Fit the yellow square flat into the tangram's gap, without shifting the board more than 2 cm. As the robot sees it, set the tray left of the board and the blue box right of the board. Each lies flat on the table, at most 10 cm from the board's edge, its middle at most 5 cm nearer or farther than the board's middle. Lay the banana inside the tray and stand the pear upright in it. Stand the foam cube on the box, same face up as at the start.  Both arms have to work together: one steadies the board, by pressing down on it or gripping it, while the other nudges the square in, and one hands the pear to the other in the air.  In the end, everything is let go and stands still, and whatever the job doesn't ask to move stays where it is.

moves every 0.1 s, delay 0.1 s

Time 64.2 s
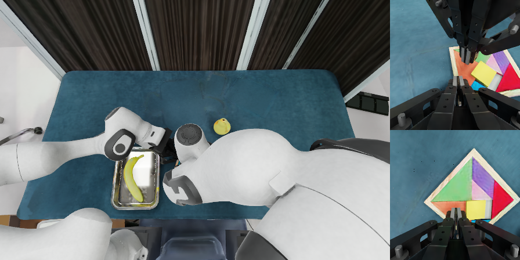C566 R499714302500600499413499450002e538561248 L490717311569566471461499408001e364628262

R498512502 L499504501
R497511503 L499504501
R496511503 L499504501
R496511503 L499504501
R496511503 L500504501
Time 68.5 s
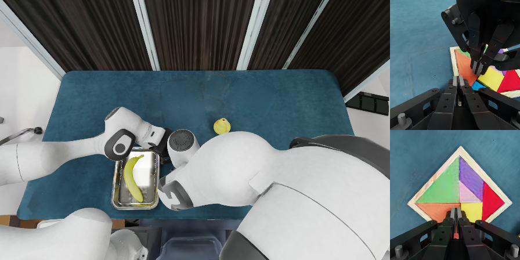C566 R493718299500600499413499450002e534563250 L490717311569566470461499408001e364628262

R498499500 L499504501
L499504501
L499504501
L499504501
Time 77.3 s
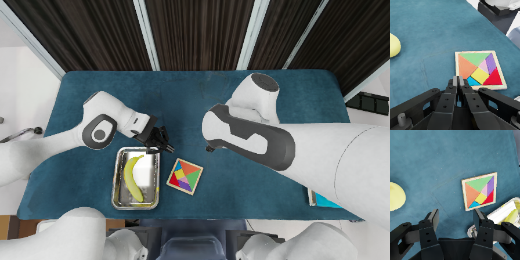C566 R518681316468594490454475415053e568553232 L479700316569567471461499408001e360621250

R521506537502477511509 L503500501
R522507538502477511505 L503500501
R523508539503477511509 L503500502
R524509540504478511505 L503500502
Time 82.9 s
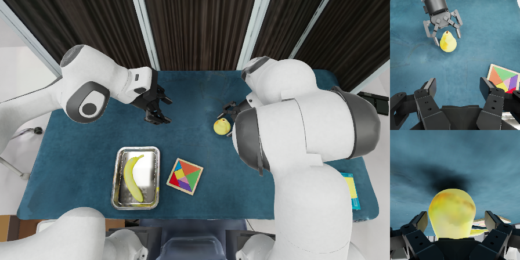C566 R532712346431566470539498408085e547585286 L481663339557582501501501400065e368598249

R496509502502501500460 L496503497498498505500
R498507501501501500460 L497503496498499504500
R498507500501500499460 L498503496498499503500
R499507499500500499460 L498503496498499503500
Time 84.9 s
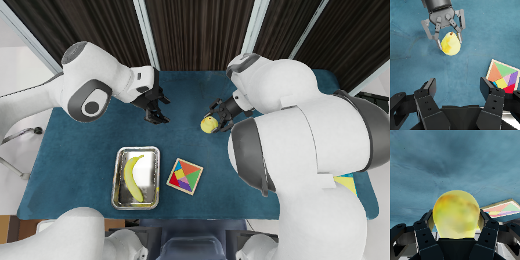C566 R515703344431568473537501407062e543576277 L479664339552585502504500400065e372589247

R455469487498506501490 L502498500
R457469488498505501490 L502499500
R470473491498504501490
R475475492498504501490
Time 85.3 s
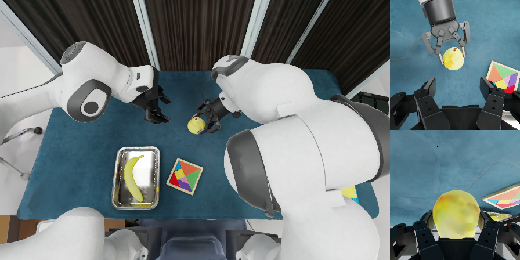C566 R502699342431568475535501406062e540573271 L480663339553585502504500400065e372590247

R479476494498505501490
R481477494498505501490 L499502500
R482478494498504501490 L499502500
R484478495498504501490 L500502500
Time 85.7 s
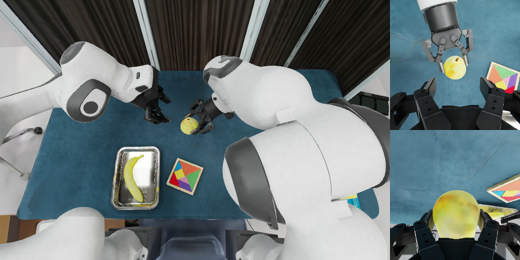C566 R495696340430568476533501406062e540571268 L480663339554584502504500400065e371590247

R488480496498504501490
R490481497498503501490
R491481497498503501490
R491481497497503501490
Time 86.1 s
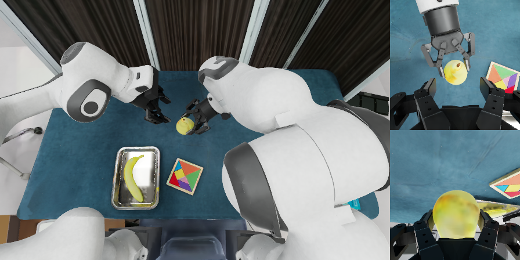C566 R492695339430568477533501405062e539570267 L480663339554584502504499400065e371590248

R490481497498503500490
R490481497498503500490
R492482497498503501490 L498500501
R494482497498503501490 L498500501
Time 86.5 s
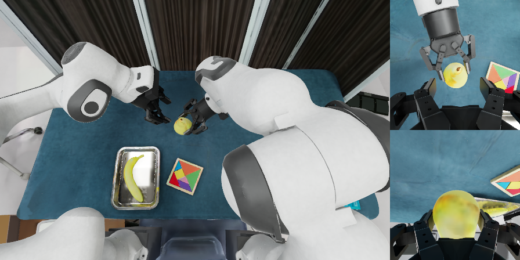C566 R489694339430568477532501405062e539569266 L480663339554584501504499400065e371590248

R497484498498503501490 L498500501
R499484498498503501490 L498500501
R499484498498503501490 L498500501
R499484498498503501490 L498500501
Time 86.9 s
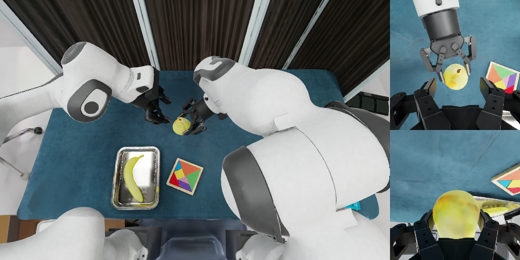C566 R488694339430568477532501405062e539569266 L480663339554584501504499400065e371590248

R499485499498502501490 L498500501
R500489499 L498500501
R501494498 L499500501
R502499498
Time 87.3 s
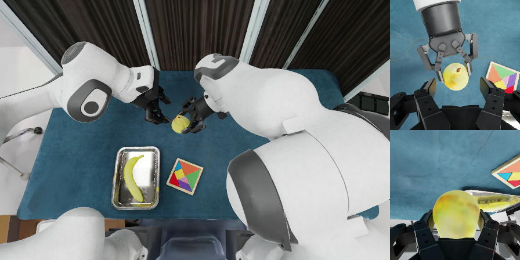C566 R488689339429567478529500404062e540567264 L480663339554584501504499400065e371590248

R502503498
R502504499
R502503500
R502503501
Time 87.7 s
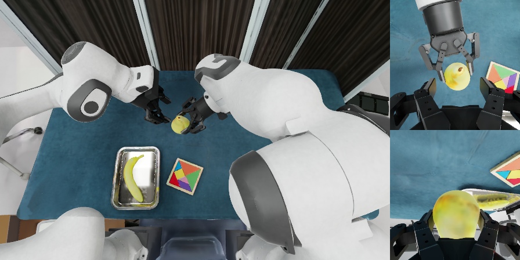C566 R488689338428566478529499404062e541567263 L480663339554584501504499400065e371590248

R502502501
R501502502
R500502502
R499501502
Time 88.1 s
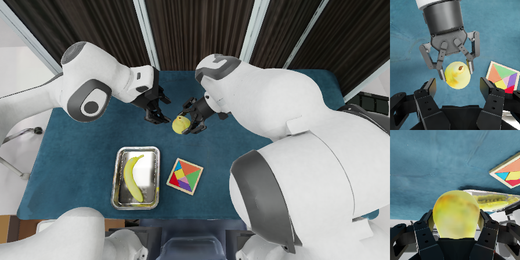C566 R488689338429567478529499404062e541567263 L480663339554584502504500400065e371590248

R499501502
R499501502
R499501503
R499501502
hold
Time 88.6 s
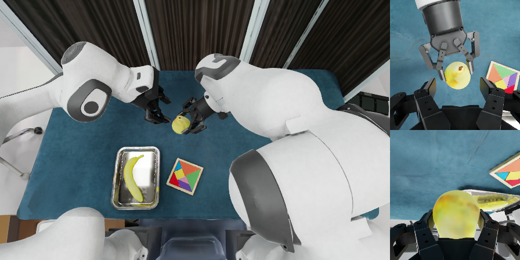C566 R488689338429567477530499405062e541567264 L480663339553585502503500400065e371590248

hold
hold
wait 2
L504510500
L509520500
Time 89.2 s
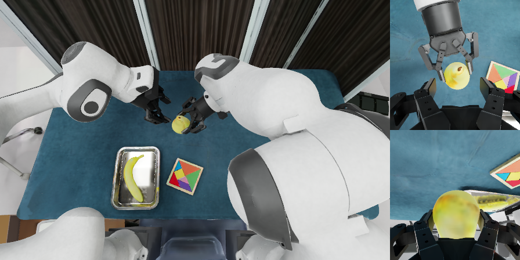C566 R488690338429567477530499405062e540568264 L480663339553585502504500400065e372591248

L515529500
L519533500
L521531499
L517525500
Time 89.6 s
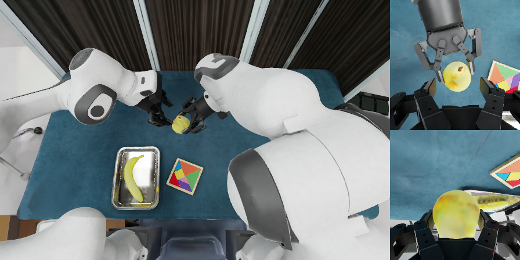C566 R488690338429567477530499405062e540568264 L482670339554584501503499400065e372592251

L513520501
L510517501
L508515502
L507514501
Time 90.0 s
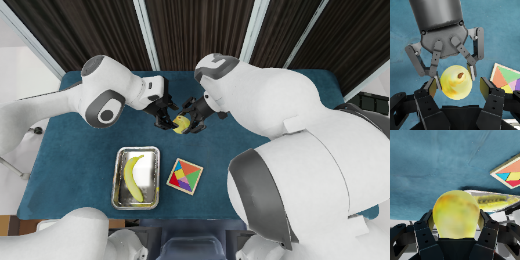C566 R488690338429567477530499405062e540568264 L486675339554584500503498400065e374592256

L507513501
L507513501
L508513501
L507511501
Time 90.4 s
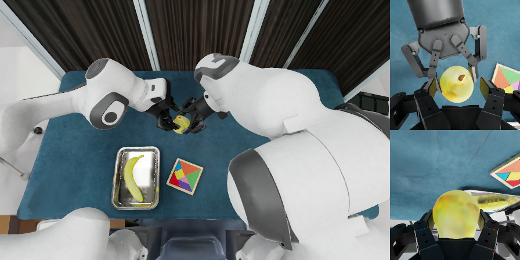C566 R488690338429567477530499405062e540568264 L487677339554584500503499400065e375592258

L505508501
L503506501
L502504501
L501504502
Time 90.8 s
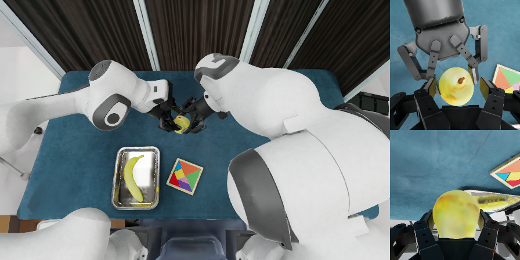C566 R488690338429567477530499405062e540568264 L488679339554584500503498400065e375592259

L501504501501499501460
L501504500501499502460
L502504499501499501460e508490501
L502502499500500501460
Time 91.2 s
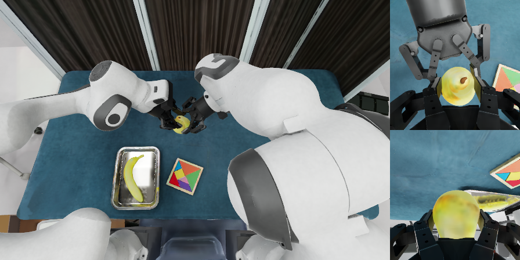C566 R488690339429567477530499405062e540568264 L488679339554584501504499400042e376591260

R499499498 L500502500500500501464
R498499498 L499502500499500500466
R497498498 L499501500499500500466
R497498498 L499501500499500500466
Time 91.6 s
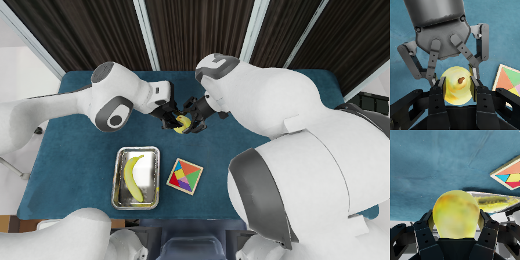C566 R489690339430567477530499404062e540568264 L489680339553585502504500400034e378589260

R497498498
R497498498
R497498498
R497498498
R497498498
R497498498
R497498498
R497498498
R497498498
R497498498
R497498498
R497498499
R497498499
R497498499
R497498499
R497498499
R497498499 L498501501
R497498499500500501523 L498501501
R497498499500500501523 L498501501
R497498499500500501523 L498501501
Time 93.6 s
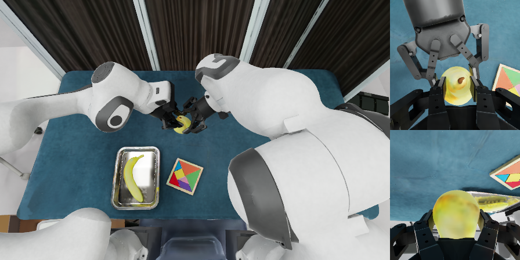C566 R489690338429567477530499405065e540568264 L489680339553585502504501400034e378589260

R499499500501501500518 L498501501
R505505506502503498506
R509510508502503497500 L501497501
R510511507501503497500 L502497501
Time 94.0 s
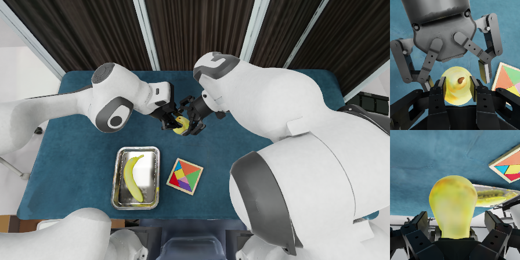C566 R486687337428565475532499405085e541567263 L488681339552586502504500400034e378588260

R509510506501503498500 L502497501
R506507505 L501497501
R504505504 L501497501
R502503503 L501497500
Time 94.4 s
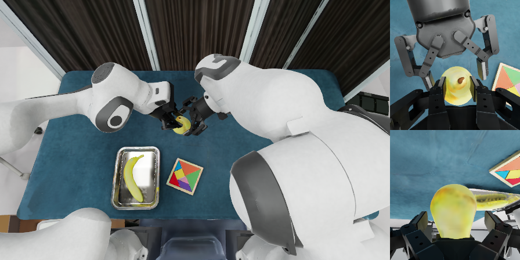C566 R488689338429567478529499404085e541567263 L488680339552585502505500400034e378588260

R500502502 L502498500
R499502502 L502498499
R499501502 L502498499
R507493504
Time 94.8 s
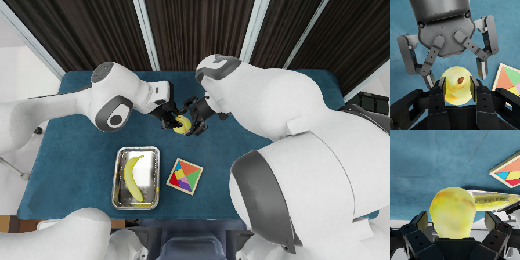C566 R488690338429567478528499404085e541567263 L488680339553585502504500400034e378588260

R515485507
R527478507501499499500
R538472503
R535473498499498498500
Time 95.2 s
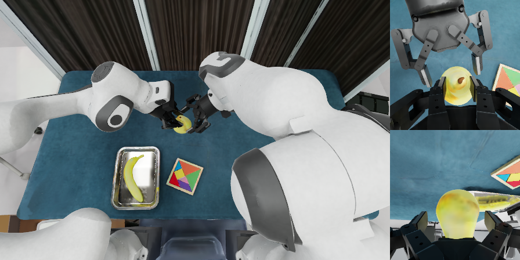C566 R492688341429567480527500404085e542567263 L489680339553585502504500400034e378588260

R539477489499498497500 L494501494
R541483480498499495500 L489502489
R541488474498500494500 L486502486
R543490470497500493500 L479502478
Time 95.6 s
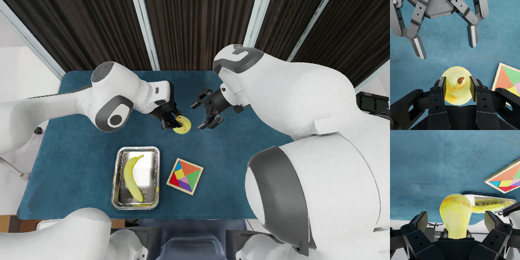C566 R504684342431569481527500404085e546564261 L488680339552585502504500400034e378588259

R546491469498501493500 L475502471
R548491469498502492500 L472502465
R537492474499502494500 L478501469
R537492474499502494500 L477501467
